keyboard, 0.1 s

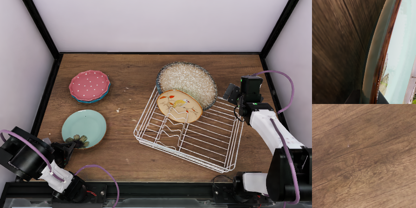R 349 778 541, 22 66 72, 90 15 -41, 88. L -364 917 376, 38 52 76, 22 -86 47, 7. Camera 935, -1 84 54, 100 1 0

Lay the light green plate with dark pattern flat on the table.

L> a1 w1 x7
